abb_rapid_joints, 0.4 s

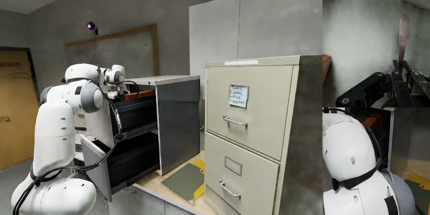R joints 25 16 1 -78 9 88 23, 529 311 441, -18 10 -98, -4 99 11, 6. Camera -184 -539 760, 81 53 -24, 54 -84 -5
MoveAbsJ [25.2,16.3,1.0,-78.0,9.4,87.6,23.3], vmax, fine, tool0;
g_MoveTo 5.8;

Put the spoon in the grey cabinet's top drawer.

MoveAbsJ [25.0,15.4,1.4,-83.9,10.4,93.2,21.8], vmax, fine, tool0;
g_MoveTo 0.0;
